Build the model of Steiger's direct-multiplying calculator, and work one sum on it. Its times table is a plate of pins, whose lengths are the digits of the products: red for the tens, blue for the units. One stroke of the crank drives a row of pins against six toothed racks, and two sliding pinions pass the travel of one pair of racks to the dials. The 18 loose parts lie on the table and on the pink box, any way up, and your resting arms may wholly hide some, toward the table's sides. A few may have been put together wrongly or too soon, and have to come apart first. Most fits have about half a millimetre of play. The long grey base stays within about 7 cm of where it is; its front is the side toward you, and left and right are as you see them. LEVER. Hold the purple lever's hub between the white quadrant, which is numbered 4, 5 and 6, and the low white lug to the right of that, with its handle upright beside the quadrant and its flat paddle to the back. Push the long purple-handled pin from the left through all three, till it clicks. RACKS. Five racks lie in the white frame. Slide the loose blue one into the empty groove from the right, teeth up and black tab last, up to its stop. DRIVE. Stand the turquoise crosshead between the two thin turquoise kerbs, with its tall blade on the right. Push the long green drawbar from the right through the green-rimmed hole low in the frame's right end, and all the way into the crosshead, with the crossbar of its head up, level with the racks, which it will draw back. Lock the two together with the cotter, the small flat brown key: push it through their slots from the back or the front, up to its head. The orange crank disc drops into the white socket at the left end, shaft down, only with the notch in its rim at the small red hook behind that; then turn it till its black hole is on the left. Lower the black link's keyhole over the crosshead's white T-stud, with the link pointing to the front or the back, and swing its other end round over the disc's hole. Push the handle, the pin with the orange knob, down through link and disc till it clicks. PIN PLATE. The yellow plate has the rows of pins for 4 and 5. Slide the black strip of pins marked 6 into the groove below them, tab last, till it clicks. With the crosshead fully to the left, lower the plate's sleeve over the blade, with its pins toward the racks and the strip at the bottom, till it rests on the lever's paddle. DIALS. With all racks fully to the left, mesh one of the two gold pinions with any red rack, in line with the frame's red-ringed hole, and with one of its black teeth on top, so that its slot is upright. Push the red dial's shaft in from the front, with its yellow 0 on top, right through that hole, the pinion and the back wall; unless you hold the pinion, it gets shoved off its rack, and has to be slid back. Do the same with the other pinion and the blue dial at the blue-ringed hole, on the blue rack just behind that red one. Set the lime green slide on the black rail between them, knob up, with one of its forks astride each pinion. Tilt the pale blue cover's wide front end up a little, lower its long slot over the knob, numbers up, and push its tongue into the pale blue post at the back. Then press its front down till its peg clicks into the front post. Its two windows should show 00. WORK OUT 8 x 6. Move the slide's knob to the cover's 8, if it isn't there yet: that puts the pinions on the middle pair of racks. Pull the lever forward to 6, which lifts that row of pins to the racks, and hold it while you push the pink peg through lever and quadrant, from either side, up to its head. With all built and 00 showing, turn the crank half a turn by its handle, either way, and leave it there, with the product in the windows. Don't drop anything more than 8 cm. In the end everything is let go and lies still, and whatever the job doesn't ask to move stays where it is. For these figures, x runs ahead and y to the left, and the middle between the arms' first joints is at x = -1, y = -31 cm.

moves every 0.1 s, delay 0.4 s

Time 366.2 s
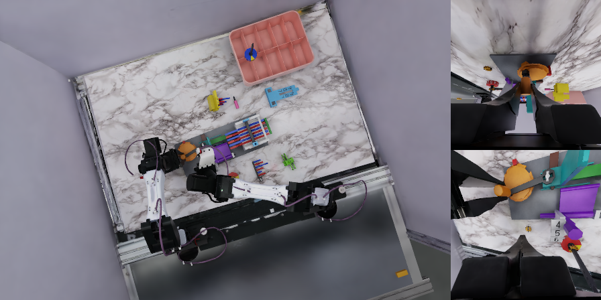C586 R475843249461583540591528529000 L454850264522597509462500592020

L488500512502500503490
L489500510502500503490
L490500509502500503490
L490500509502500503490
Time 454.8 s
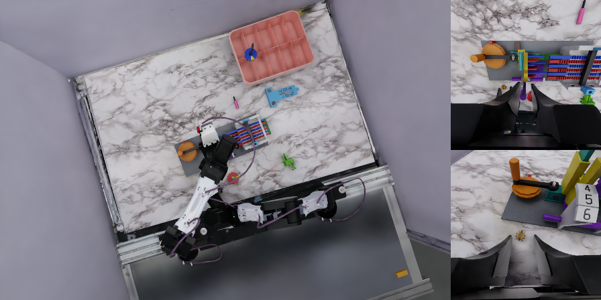C586 R475862243445524580583499556047 L488832272481587546592499540022

hold
hold
R500499500500501501460
R500499500500501500460
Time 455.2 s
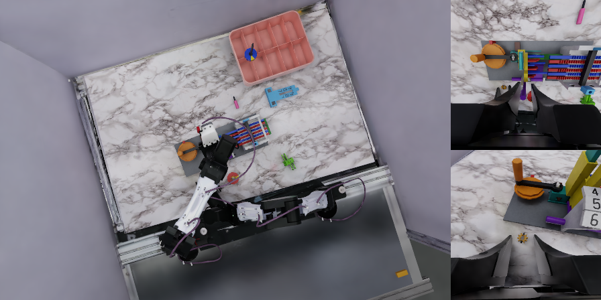C586 R474862243444525579581500558047 L488832272481587546592499540022

R501499500500501500465
R501500501501501500479
R502501501501501500479
R502501501501501500479
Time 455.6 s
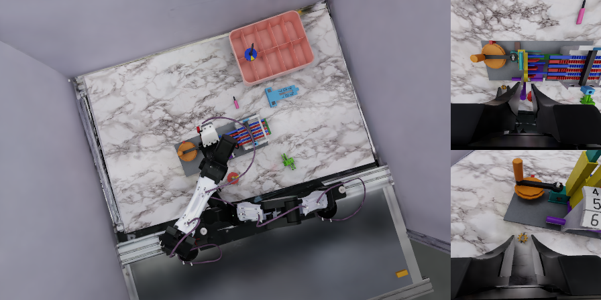C586 R474862243444525579581500558022 L488832272481587546592499540022

R502494501
R502488502
R502479502
R502469502
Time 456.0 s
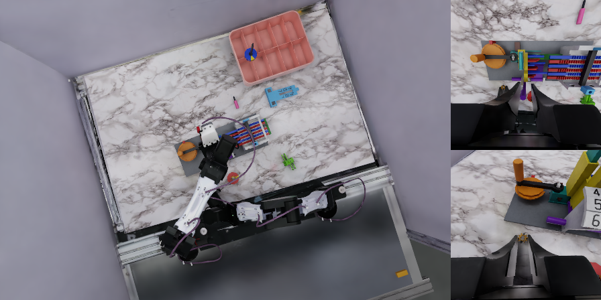C586 R474862243444525579581500558022 L488832272481587546592499540022

R502465501
R501462501
R500467501
R500476502
R501482502
R501484502
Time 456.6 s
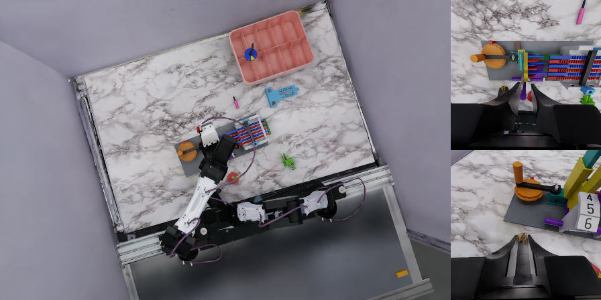C586 R474858243444526579581498558022 L488832272481587546592499540022

R500483501
R500483501
R500483501
R500486501
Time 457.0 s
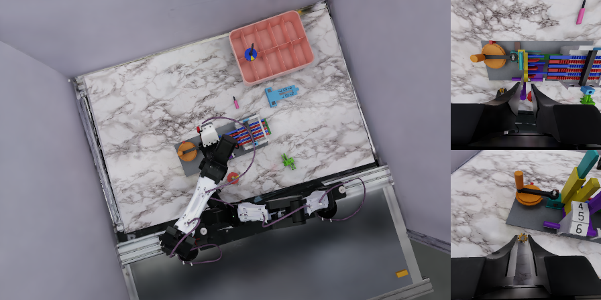C586 R474856243444526579581498558022 L488832272481587546592499540022

R500492501
hold
R501503500
R501504500
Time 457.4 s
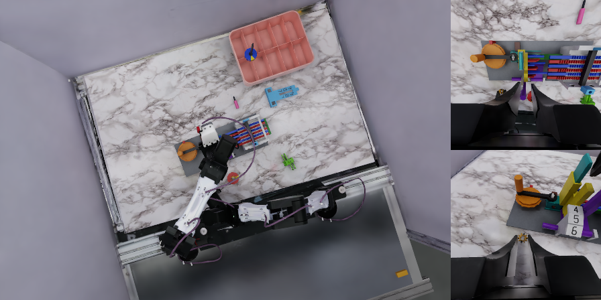C586 R474852244444525579582500558022 L488832272481587546592499540022

R501504500
R500503500
R500503500
R500503500
R500503500
R500503500
R500503499
R502506498502496492490
R503508498504493485490
R505509497507487476490
R506509496509482469490
R507506493511476463490
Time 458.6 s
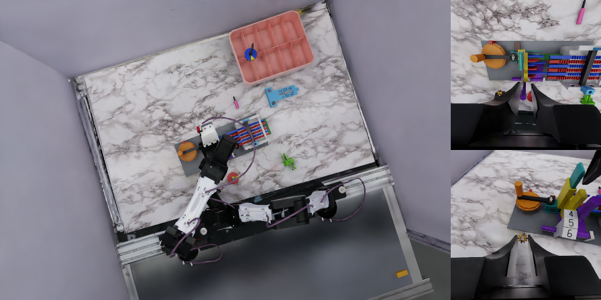C586 R474851244445524580582500557022 L488832272481587546592499540022

R507501492513471459490
R507495491513468458490
R507493490513466459490
R508492490513465459490
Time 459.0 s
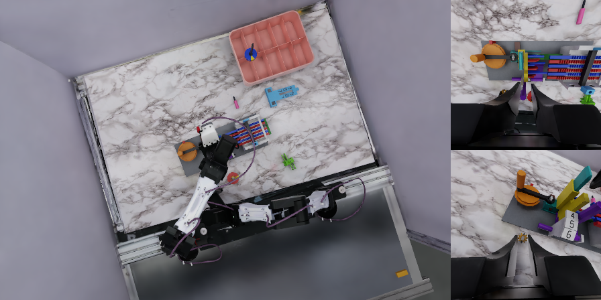C586 R477855243444531577574477564022 L488832272481587546592499540022

R510494489513464460490
R511494489512463461490
R511494488511462463490
R510493487509462466490
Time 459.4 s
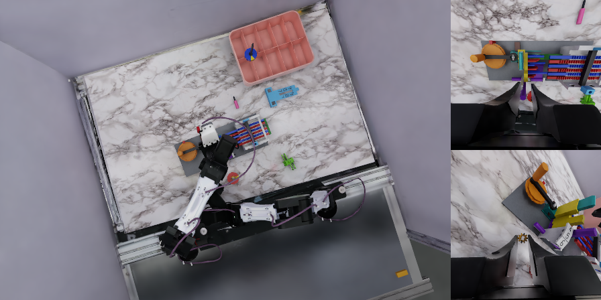C586 R480855242440547565533441574022 L488832272481587546592499540022

R510492486507462468490
R510492480504462471490
R511492475501462473490
R513493471499461475490
